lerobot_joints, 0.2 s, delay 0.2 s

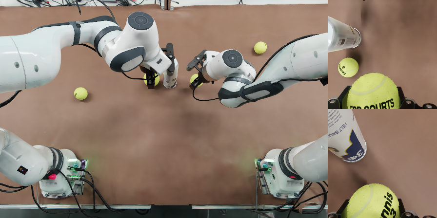R joints 22 13 17 -141 -24 173 16, 404 -141 102, 22 22 -95, 72 -69 1, 64. L joints -32 3 -22 -121 2 125 32, 333 79 260, 1 -2 -100, -100 -5 -1, 64. Camera -72 20 1047, 32 1 -95, 0 -100 -1
{"right_j1.pos": 22.0, "right_j2.pos": 13.4, "right_j3.pos": 17.2, "right_j4.pos": -140.7, "right_j5.pos": -24.3, "right_j6.pos": 172.7, "right_j7.pos": 16.5, "right_grip.pos": 75, "left_j1.pos": -31.9, "left_j2.pos": 2.8, "left_j3.pos": -22.4, "left_j4.pos": -120.5, "left_j5.pos": 1.8, "left_j6.pos": 125.4, "left_j7.pos": 31.8, "left_grip.pos": 75}

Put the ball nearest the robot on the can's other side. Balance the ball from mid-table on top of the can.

{"right_j1.pos": 18.3, "right_j2.pos": 24.5, "right_j3.pos": 18.0, "right_j4.pos": -134.1, "right_j5.pos": -29.3, "right_j6.pos": 182.9, "right_j7.pos": 6.8, "right_grip.pos": 29, "left_j1.pos": -29.7, "left_j2.pos": 13.5, "left_j3.pos": -21.0, "left_j4.pos": -106.7, "left_j5.pos": 2.9, "left_j6.pos": 122.7, "left_j7.pos": 40.8, "left_grip.pos": 28}
